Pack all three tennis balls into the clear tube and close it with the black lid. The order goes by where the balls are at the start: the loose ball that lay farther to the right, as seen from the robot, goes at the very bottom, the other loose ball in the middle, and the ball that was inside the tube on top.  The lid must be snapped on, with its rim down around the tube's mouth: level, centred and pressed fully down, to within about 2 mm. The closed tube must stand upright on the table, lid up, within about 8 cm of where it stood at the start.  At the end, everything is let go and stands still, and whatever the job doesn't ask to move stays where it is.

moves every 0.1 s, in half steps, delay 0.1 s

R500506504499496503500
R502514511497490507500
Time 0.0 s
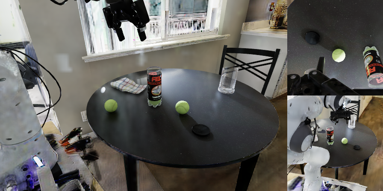C528 R495526384524596514424509565088e372468321

R506534525495476515500
R511554538495464522500
R519578554500452531500
R528594568504444537500
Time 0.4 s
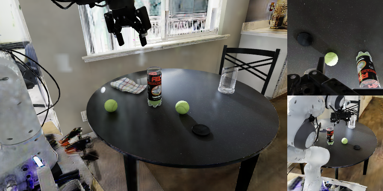C528 R494532388517597515417506555088e378466321

R534606578514438538500
R541614585521438539500
R546620589533440534500
R548622590542444530500
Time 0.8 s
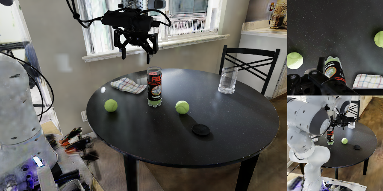C528 R495549399491597524405485527088e398459328

R553620590552448524500
R557618589560454517500
R562608589565462507500
R555576563548474501500
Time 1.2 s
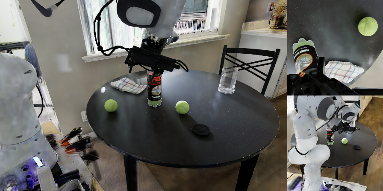C528 R498566413469583547406467496088e418456346

R557574566552476496500
R561562575566482492500
R569560585580486488500
R579556571579494484500
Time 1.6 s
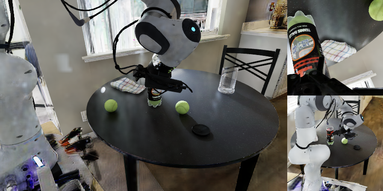C528 R503577425464565567407472477088e432462370

R583548559577502481500
R579530548566506481500
R572512540558510480500
R557498531543508483500
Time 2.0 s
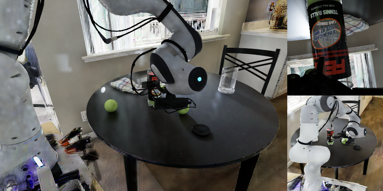C528 R513585434469540587405489471088e448474382

R543488525532506487500
R529484517520502490500
R521482511515502493500
R514482508511500495500
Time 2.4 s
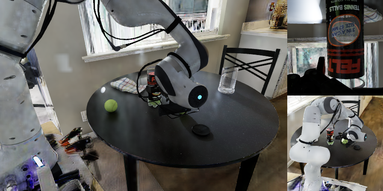C528 R518586437474529592404497474088e454479384

R512484504510500496500
R511486503508500498500
R510488501508500498500
R507490500506500499500
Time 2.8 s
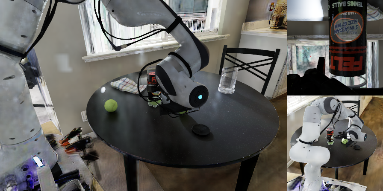C528 R519585438474527593404499473088e454479383

R504496500
hold
hold
hold
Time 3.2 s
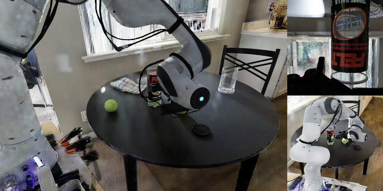C528 R519584437474526593404500474088e455479383

R496504517
R492508529
R484518554
R480528574
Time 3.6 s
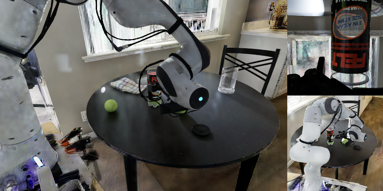C528 R519584440474524593404500473088e455480384

R475536586
R476540590493502497500
R479536581493502497500
R483532567493502497500
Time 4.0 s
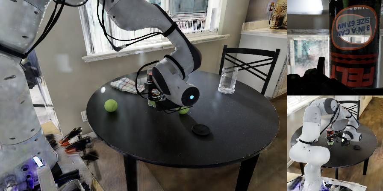C528 R515587453474523594404500473088e454481387

R491524546493502497500
R496518528493502497500
R501514513493502497500
R505512504493502497500
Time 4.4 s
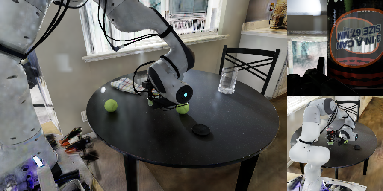C528 R512589460473523594404500472088e453483390

R506512501492504498500
R503512501492504498500
R503510501492502498500
R501510502494502499500
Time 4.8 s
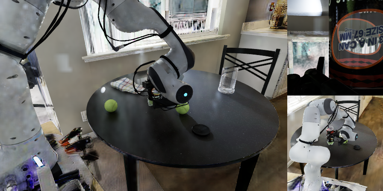C528 R513590460474523594404500473088e453483391

R499506503494502499460
R498504504496502500460
R498500501498502501460
R497496499498502501460
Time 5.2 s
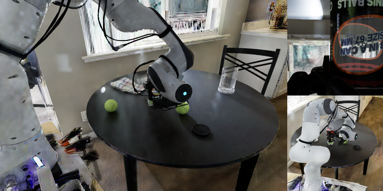C528 R513591461474526593404501473074e453483391

R500480496497502507460
R499464494493502511460
R496454490485504521460
R492448486478504530490
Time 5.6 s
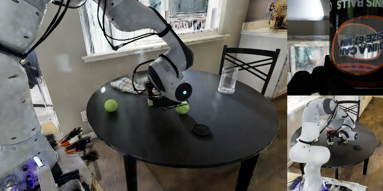C528 R514590461475527593403497475073e452482391

R480454475470504542490
R471464464464504553490
R459480448458506561490
R450494434453508569490
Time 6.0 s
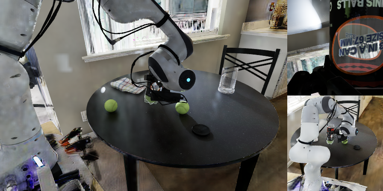C528 R513586459470536589406470481073e449477388

R441510419451510573490
R436520410447510575490
R429534400447510577490
R423542395446510580490
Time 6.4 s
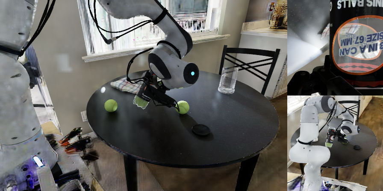C528 R507590449462545581420440495073e448476387

R419550390445510586490
R419558388444512588490
R426560391443512591490
R431558395440512593490
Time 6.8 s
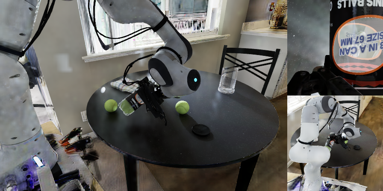C528 R496598435449549571449416521073e450478387

R443544411438510597490
R456530424435510601490
R475508447434510602490
R486494466434508602490
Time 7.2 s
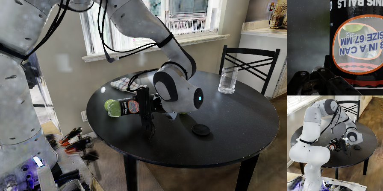C528 R488606423434541562493414550073e457486389

R494484478440506593490
R498480485445504586490
R499482484456502569490
R501484483465500557490
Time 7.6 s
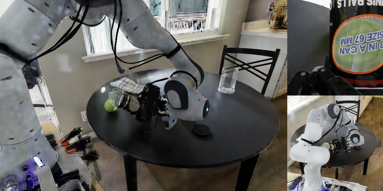C528 R486605421423528557530436571073e464495391

R500484481477498540490
R498484482486496527490
R497484483493496519490
R497484483495496515490
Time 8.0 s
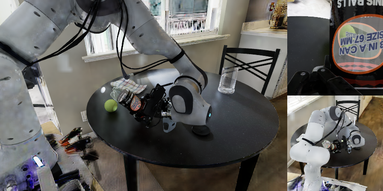C528 R487605421420521556540449576073e467500391

R495484484497496514490
R497484483496496512490
R499488487498496508490
R499492491499498506490
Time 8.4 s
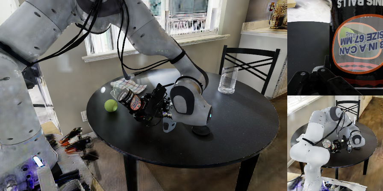C528 R486604420419519555541452577073e468501390

R500496496
hold
hold
hold
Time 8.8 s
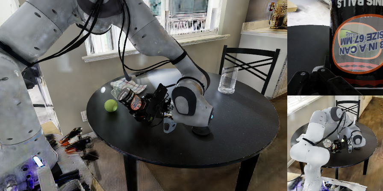C528 R486603419418518554542453578073e469501389

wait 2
R490488499
R482478497
R467458492
R454440491
R462418495509500488490
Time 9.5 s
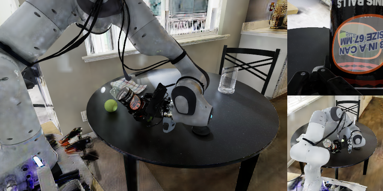C528 R485602418417517553541454578073e468500389

R473406502516500476490
R490400513532498452490
R499404522545496432490
R509418537563492407490
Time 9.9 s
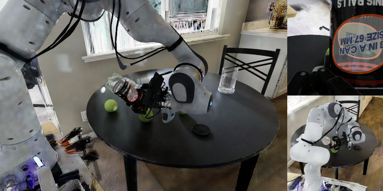C528 R484590419418521553534443575073e462489387

R516428549574490391490
R523446561584488380490
R528458568588488376490
R535474580593488372490
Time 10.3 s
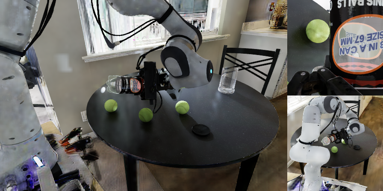C528 R490581426430541558490413548073e450475381

R539486586595488371490
R543498589593488372490
R545504585589488377490
R533508557564492409490
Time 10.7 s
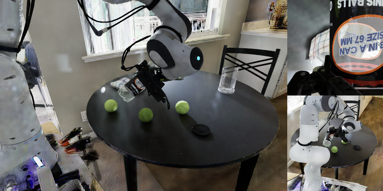C528 R499577440452545575434425504073e443468376

R537516552559494412490
R549524557561494408490
R554538561562496410490
R554554558556496416490
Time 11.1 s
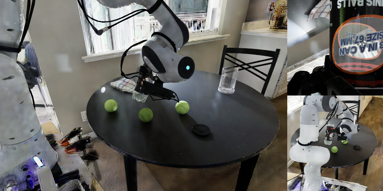C528 R504577451466536587409464479073e444469377

R549560550538498439490
R546558544524498459490
R539550533514500477490
R531542523509502485490
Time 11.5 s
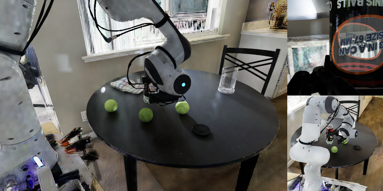C528 R509585458472528592404494473073e450475382

R523536511507502489490
R517532504505504492490
R513526499505504492490
R511520498505504492490
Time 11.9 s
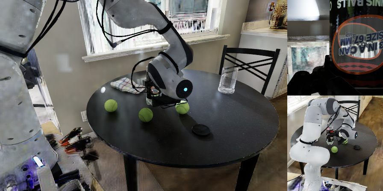C528 R512589461472527592404497472073e454480385

R511514498506504494490
R508510498506504494490
R508506498506504494490
R508506498505504492490
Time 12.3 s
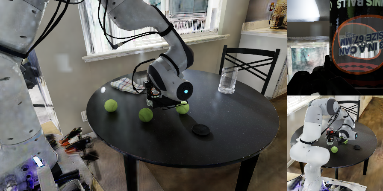C528 R512591461472527592404497472073e455481386

R508506498503506493490
R508506498503506493490
R502506496501504494515
R497504495502504496515
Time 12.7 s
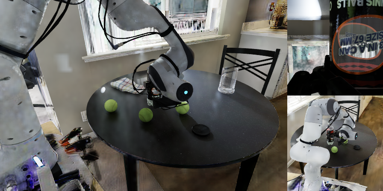C528 R513591461473526593404499473073e455481386

R495502496501502497515
R495502496500502500509
R499498487
R501494476
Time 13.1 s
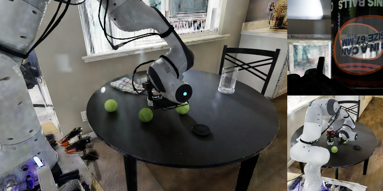C528 R513591461474525593404500473088e456481385

R512486448
R521478424497500499500
R535478404473508502500
R545476397448516504500
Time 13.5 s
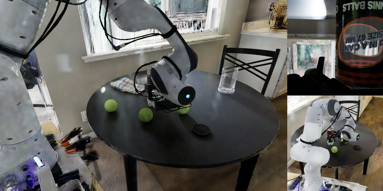C528 R518591453477527593403500476088e455480383

R550478410426526506500
R548474426417530506500
R545478444413534507500
R546488453412536505500
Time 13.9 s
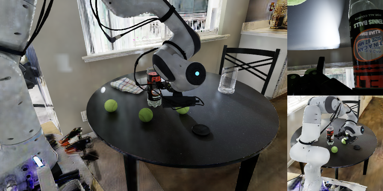C528 R528591441486555582401493488088e450474380

R552504459412538505500
R561514462413538504500
R573522469412538502500
R586530475413540500500
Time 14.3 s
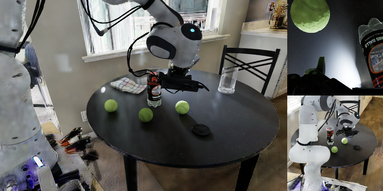C528 R534592435494585552401488508088e442470383

R591544484416538497500
R591558491421534494500
R575556496438526494500
R557548498451520497500
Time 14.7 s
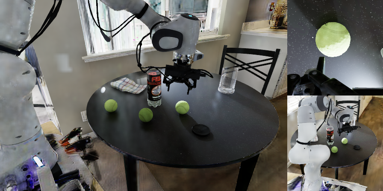C528 R542598432498598517404493528088e442477394

R542526495469512496500
R533504496481508495500
R524486497488506496500
R518478498491504496500
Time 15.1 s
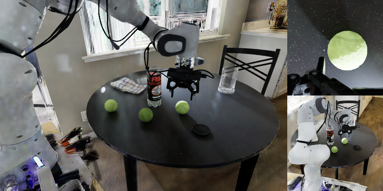C528 R547606432498600503406498534088e445486403

R513476502493504497500
R510478501493504497500
R507484503496504498500
R504490502
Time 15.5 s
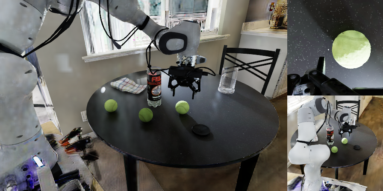C528 R548603432499600501406499535088e445486403

hold
hold
hold
hold
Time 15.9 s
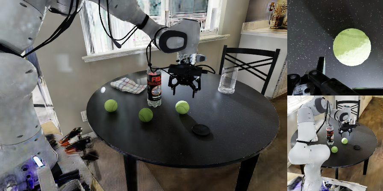C528 R549602432500600500407500536088e444486403

R500518500
R498534501
R498564501
R499586506
R505592509
R508588509505500497500
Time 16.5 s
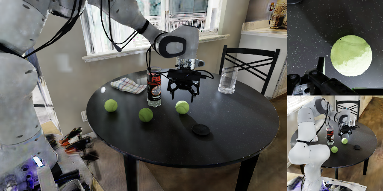C528 R547610431498600497406499535088e446489405

R512566512507500496500
R515546512507500496500
R516524514509498495500
R514510515510498496500
